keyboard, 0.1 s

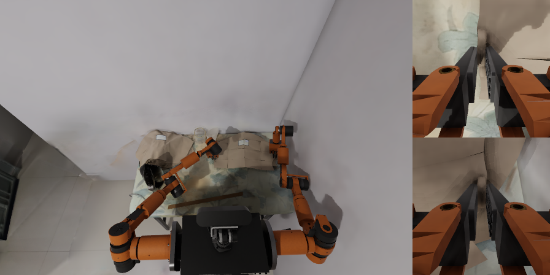R 462 1285 714, 21 98 0, 93 -20 -31, 8. L 17 1286 703, 8 98 19, 100 -9 2, 9. Camera 1338, -2 82 57, 100 3 0

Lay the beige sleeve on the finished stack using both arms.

R> x8 L> x9
